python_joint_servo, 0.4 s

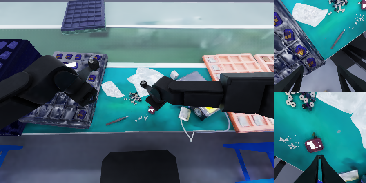R joints -48 26 93 -95 -61 -33 71, 457 -83 51, -1 0 -100, 66 -75 -1, 5. L joints 33 -48 -54 121 52 18 -88, 444 196 202, 13 -11 -98, -64 -76 0, 63. Torso joints 11. Base. Camera 221 22 603, 50 -3 -87, -5 -100 1
right.servo_j([-0.839, 0.460, 1.616, -1.654, -1.059, -0.570, 1.231])
right.gripper.move(0.005)
left.servo_j([0.578, -0.843, -0.942, 2.116, 0.908, 0.321, -1.537])
left.gripper.move(0.063)
torso.move(0.011)
base.move(0.000, 0.000, 0.000)

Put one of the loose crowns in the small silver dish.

right.servo_j([-0.856, 0.595, 1.656, -1.715, -1.048, -0.392, 1.181])
right.gripper.move(0.002)
